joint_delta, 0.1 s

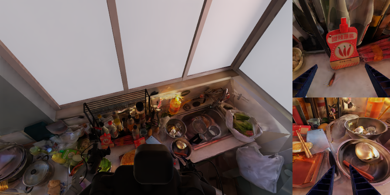R joints 46 -73 24 -124 -59 -31 -113, 218 -280 104, 85 38 -36, 41 -91 0, 32. L joints 43 58 7 -141 7 34 41, 306 362 134, 80 1 -60, -1 -100 -2, 103. Camera -50 6 1248, 62 -1 -79, -1 -100 1

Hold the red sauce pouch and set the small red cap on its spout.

R478510552545548465525499
